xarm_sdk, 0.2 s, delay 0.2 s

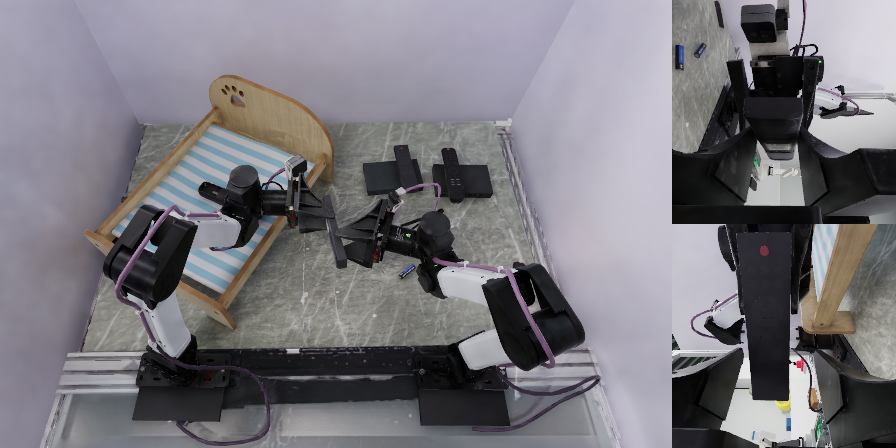R 228 -37 206, 28 96 -2, -2 -2 -100, 75. L 278 -8 214, -1 -100 0, -1 0 100, 41. Camera -168 -15 958, 50 -1 -86, 1 -100 2
right.set_servo_cartesian([227.9, -37.0, 205.7, -91.3, 0.8, -16.4])
right.set_gripper_position(741)
left.set_servo_cartesian([278.2, -8.4, 214.1, 89.8, -0.4, -0.5])
left.set_gripper_position(404)

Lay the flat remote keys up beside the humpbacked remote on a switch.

right.set_servo_cartesian([235.8, -34.4, 214.5, -90.1, 0.2, -16.5])
right.set_gripper_position(0)
left.set_servo_cartesian([278.6, -9.2, 214.0, 89.9, -0.5, -0.2])
left.set_gripper_position(0)
